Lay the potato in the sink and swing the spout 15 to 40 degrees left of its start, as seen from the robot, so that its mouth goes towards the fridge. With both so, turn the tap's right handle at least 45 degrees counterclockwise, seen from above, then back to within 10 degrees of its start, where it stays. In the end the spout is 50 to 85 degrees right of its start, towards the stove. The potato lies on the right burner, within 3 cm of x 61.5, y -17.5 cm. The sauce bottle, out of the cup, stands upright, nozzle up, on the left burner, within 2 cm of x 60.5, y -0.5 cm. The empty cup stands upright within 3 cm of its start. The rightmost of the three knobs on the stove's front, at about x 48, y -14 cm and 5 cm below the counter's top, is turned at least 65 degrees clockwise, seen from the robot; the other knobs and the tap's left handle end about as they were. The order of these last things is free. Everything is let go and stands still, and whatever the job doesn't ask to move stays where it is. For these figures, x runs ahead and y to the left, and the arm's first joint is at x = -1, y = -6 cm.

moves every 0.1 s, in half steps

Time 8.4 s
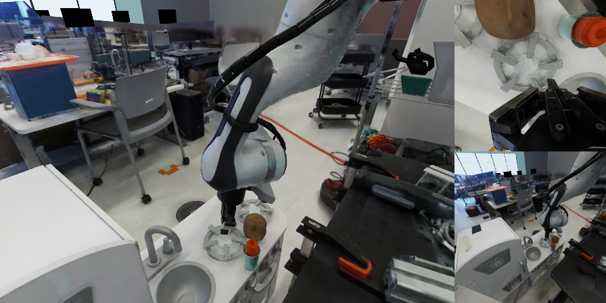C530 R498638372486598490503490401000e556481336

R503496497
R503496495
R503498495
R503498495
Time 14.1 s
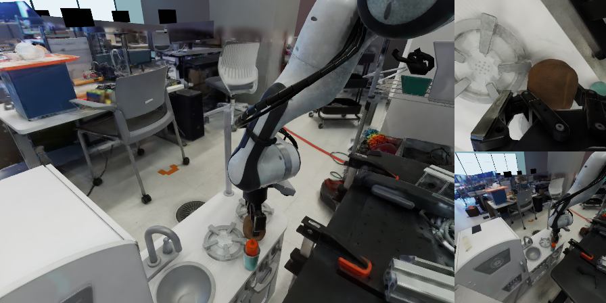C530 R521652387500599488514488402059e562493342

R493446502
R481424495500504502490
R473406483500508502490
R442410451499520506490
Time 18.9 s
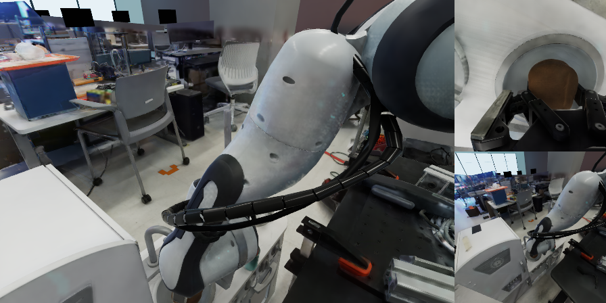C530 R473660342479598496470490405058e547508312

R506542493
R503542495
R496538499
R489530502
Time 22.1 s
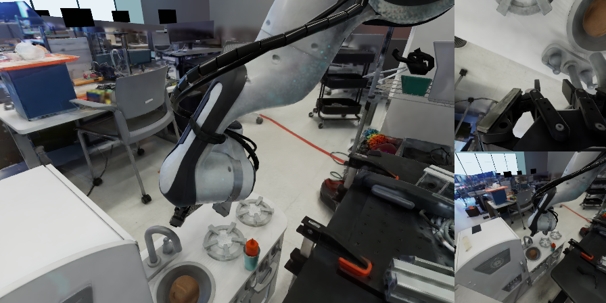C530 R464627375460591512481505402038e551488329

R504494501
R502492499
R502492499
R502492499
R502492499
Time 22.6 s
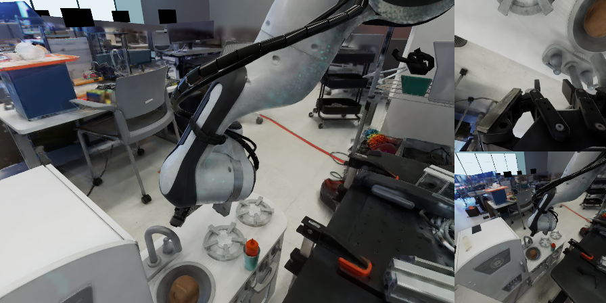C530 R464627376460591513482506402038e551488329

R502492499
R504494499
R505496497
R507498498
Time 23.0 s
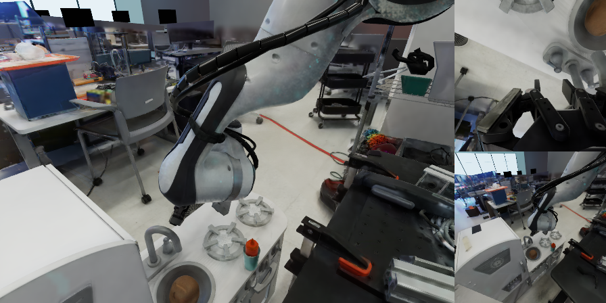C530 R464627376460591513482506402038e551488329

R507500496
R505500497
R505500497
hold
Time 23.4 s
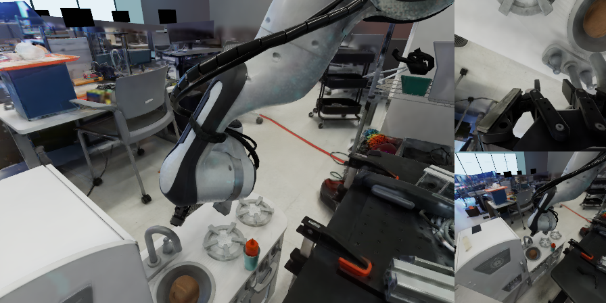C530 R464627375461591513482506402038e551487329

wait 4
R499500498
R497500495
R491500486
R488500474
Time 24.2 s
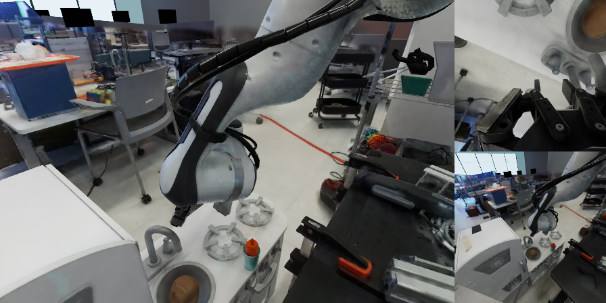C530 R464627375461591512482505402038e551487329

R484500463
R482498455
R482498455
R482498457
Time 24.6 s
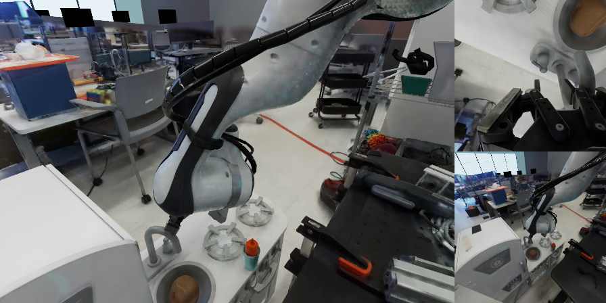C530 R462627368461591511483504402038e549487326

R487498468
R491498477
R498500489506498499500
R503502497509494496500
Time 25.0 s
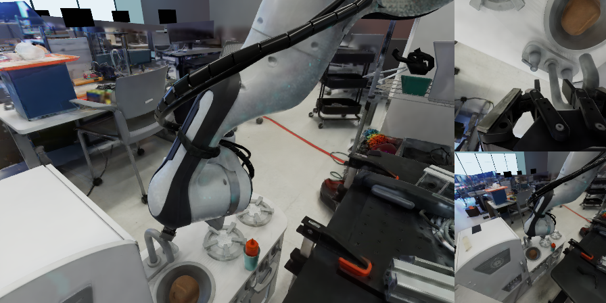C530 R460627364461591511484506401038e547486323

R512510503516480492500
R518516502522466485500
R525526500532448479500
R531534499537436474500
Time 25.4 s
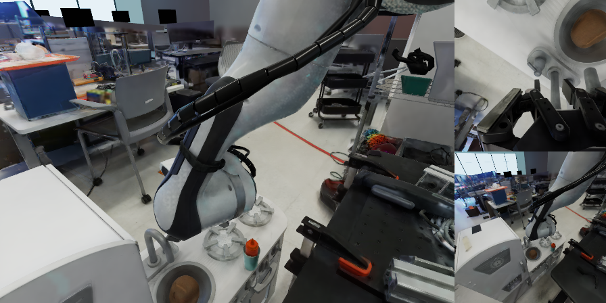C530 R463629365466593516500517402038e546487319

R530544497538436472518
R528552496535438473518
R520564494528448478516
R514572491521458482506
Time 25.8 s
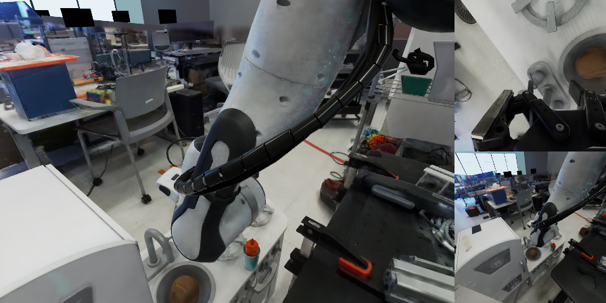C530 R469634365473593523529531409057e543490313

R503580497513472491500
R490584500509480496500
R478580507506486499500
R471576509504488501500
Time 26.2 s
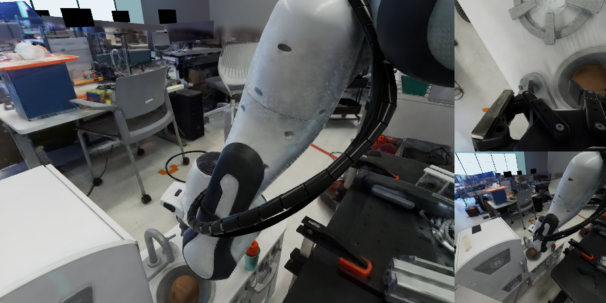C530 R472642365475594525537533413056e544497311

R466568512502488500500
R462562513502488500500
R463550518504478499500
R462542520507470498500
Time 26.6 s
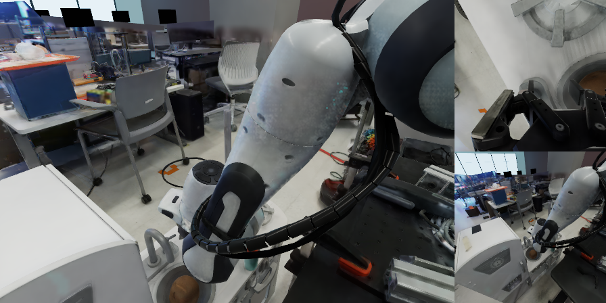C530 R469648368476594525542534416056e546506311

R466532523509462496500
R469526525510456494500
R474520524512452493500
R476518523513450491500
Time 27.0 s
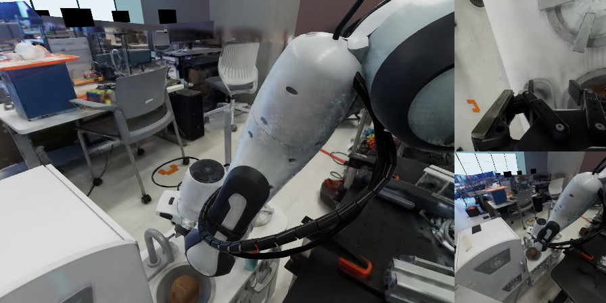C530 R467649372475593526558536427056e548510314

R477516517513448491500
R480514514511448490500
R479514509510450492500
R480512507508454492500
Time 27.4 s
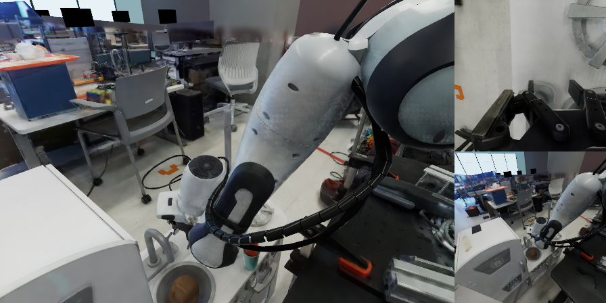C530 R467649376475593527576536446056e550511316

R478512505508456494500
R479512503508458494500
R479512501505464495500
R480514499503470497500
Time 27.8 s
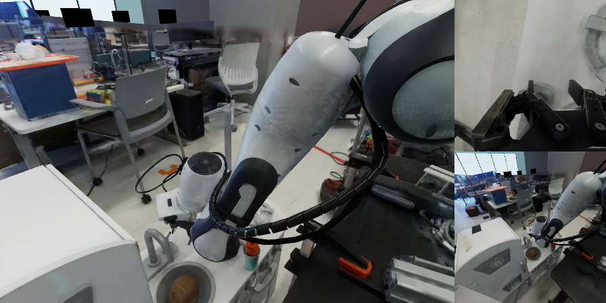C530 R466648378475593527586534462056e551511318

R482514496502480500500
R483514494500486502500
R484516490500490502500
R484516490497492503500
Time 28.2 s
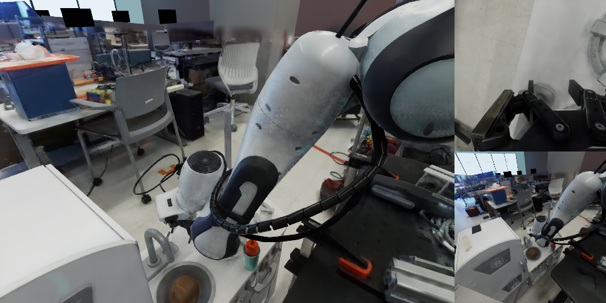C530 R466648378475593526588533466056e552512319

R484516490497494503500e519530509
R483512494499494504500
R481500504
R477490509
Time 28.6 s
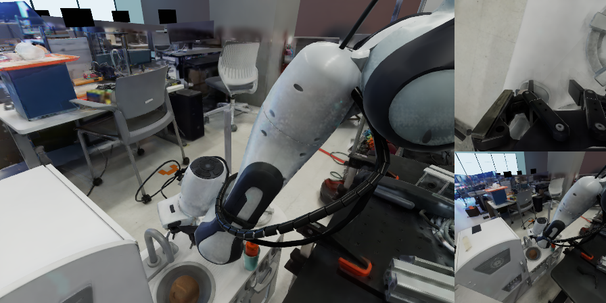C530 R466652377474593524589533469056e554515320

R478484507
R483486502
R490492498
R499498498
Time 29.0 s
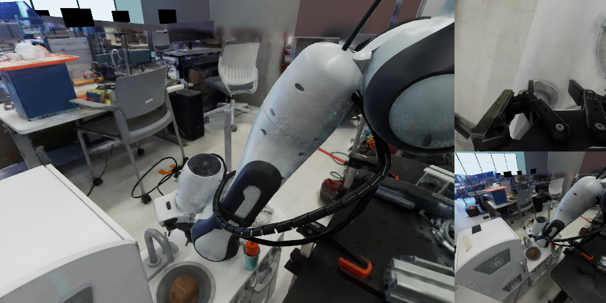C530 R463650377472593525589535469056e554516320

R503500497
R505502497
R505502497
R505502497
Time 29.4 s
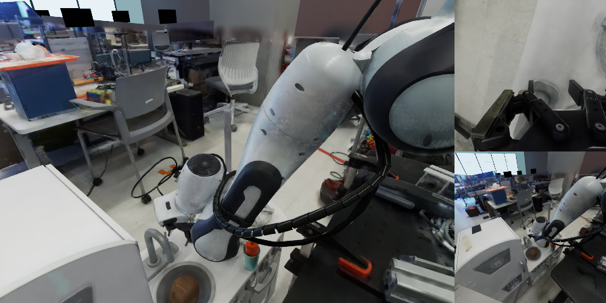C530 R463650377472593525588535469056e554516320

R504500499
R504500499
R504500499
R504500499
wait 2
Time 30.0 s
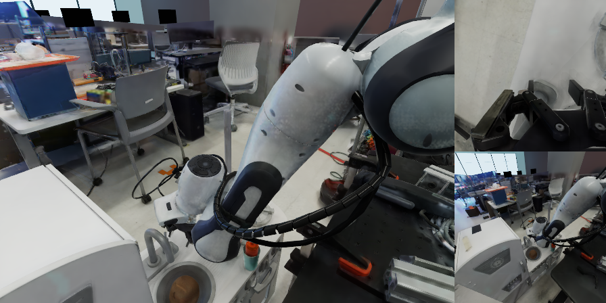C530 R464650377473593525589534469056e554516320

hold
R500496500
R500496500
R501494504
R502494509
R504490517
R507488524
R505484532502494499524
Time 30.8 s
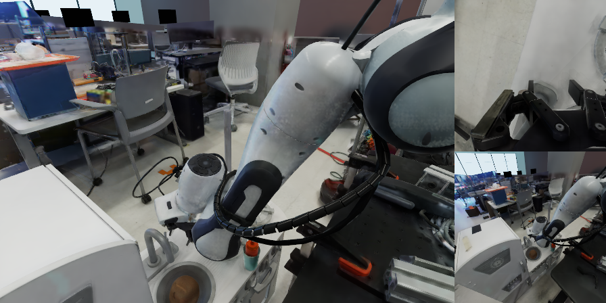C530 R464650378473593525589534469057e554515321

R504480536503484497524
R491474531509464490522
R480468524513448487513
R474476506512450486500
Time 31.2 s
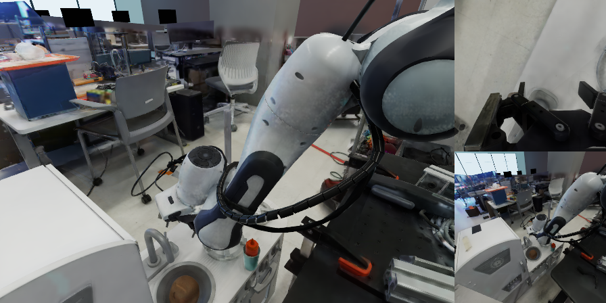C530 R463646383473592527594532485080e555514323

R473486493509458490500
R478502480504474493500
R484512473501484496500
R489516477500492498500
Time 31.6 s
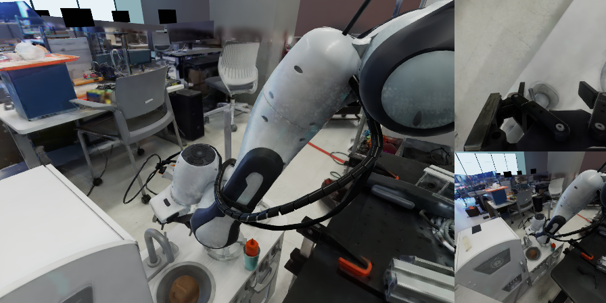C530 R461645380473593526596528497080e554513323

R490516481500494500500
R492514490
R495512497
R495508503
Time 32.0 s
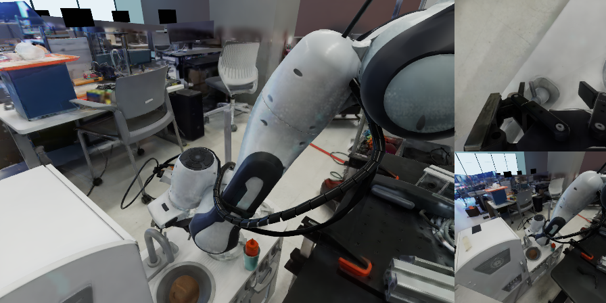C530 R461646377473593525596528499080e554513322

R495506505
R495506505
R495506505
R495506505
R495504505
R495504505
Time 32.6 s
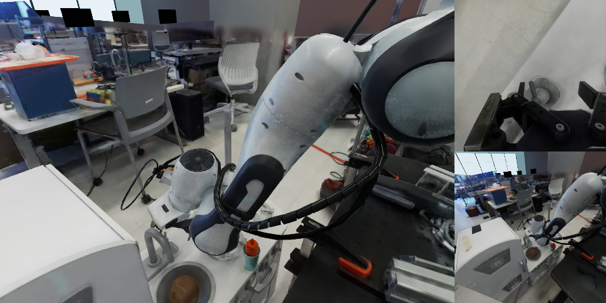C530 R460647378473593525596528500080e554515322

R497502503
hold
hold
hold
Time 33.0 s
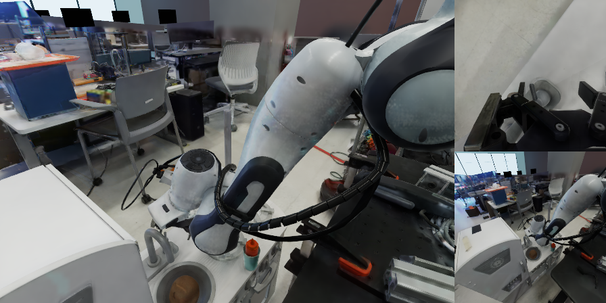C530 R460647378472593526596529500080e555516322

hold
hold
hold
hold
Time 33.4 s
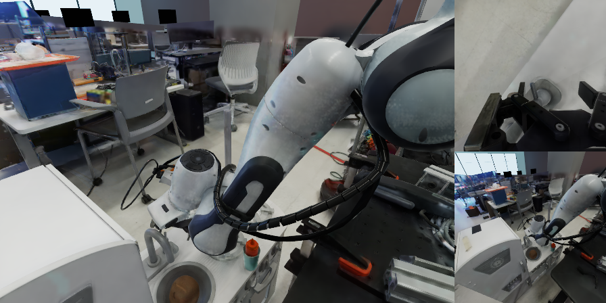C530 R460647378472593525596529500080e555516321

hold
R502498500498502500476
R502500499498504500476
R504500499495512503478
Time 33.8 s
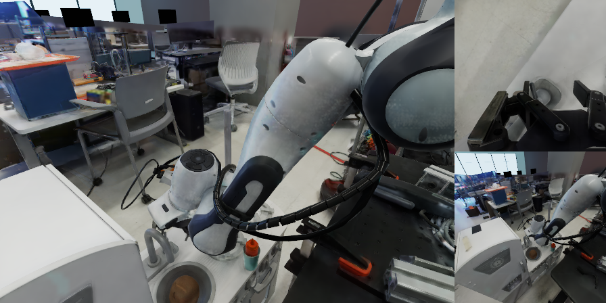C530 R460647378472593525596529498063e555516321

R505500497493518504488
R508502494488532507500
R511502490485544511500
R512504484480556514500
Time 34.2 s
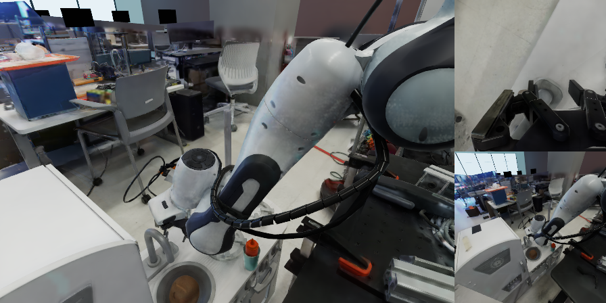C530 R460648378472593523593532483056e555516321

R513504479477564517500
R510502476475570519500
R508498475475572519500
R506494475477574519500
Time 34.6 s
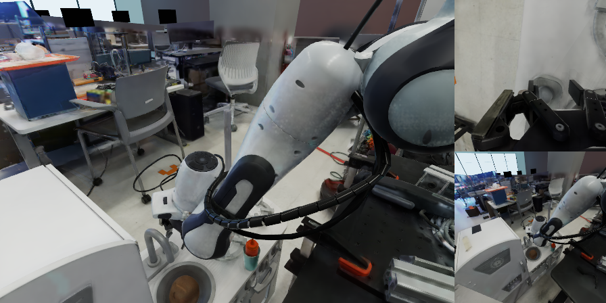C530 R461650375472594520579534449056e554516320

R504490476477574517500
R503488480480570516500
R504486484482564514500
R504486493489550512500
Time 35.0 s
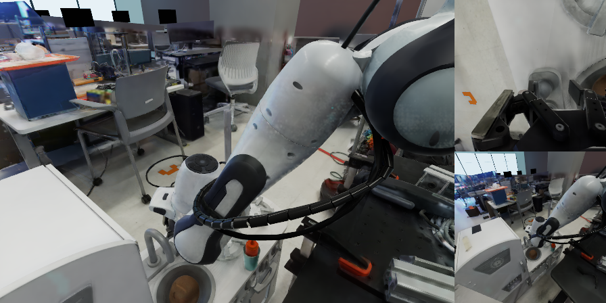C530 R461650371471594517555531422056e553515318

R506486499494538507500
R507486504499524504500
R509486506501516502500
R508486508504510501500
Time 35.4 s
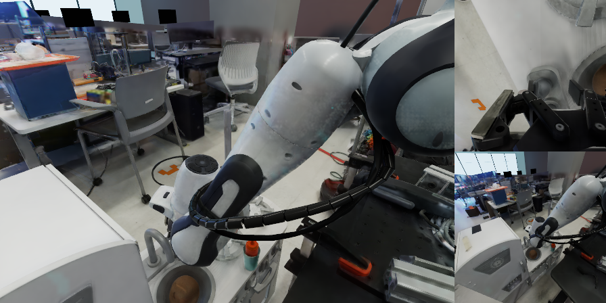C530 R461650370471594517545529416056e552515317

R508486510504508501500
R508486510504506501500
R508486510506506501500
R509486506
